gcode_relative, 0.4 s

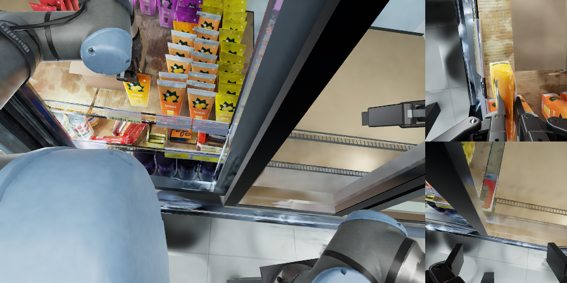R 262 -314 675, 47 -3 -88, -2 -100 2, 87. L 581 113 427, 12 -3 -99, 95 -29 13, 11. Camera 76 35 1007, 44 -16 -88, -14 -98 11

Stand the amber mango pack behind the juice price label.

T2 G91 G1 X11.9 Y35.2 Z-26.0 A0.9 B5.3 C0.0 S0.0
